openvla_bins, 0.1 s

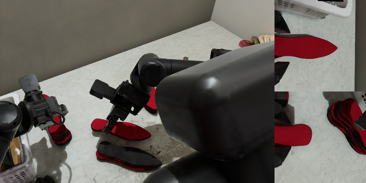R -118 132 859, -43 54 73, 23 -71 66, 50. L -325 101 821, -24 30 92, 86 -37 35, 65. Camera 766, 0 -68 -73

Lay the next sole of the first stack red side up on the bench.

128 131 132 128 128 128 34 128 132 132 128 128 128 146
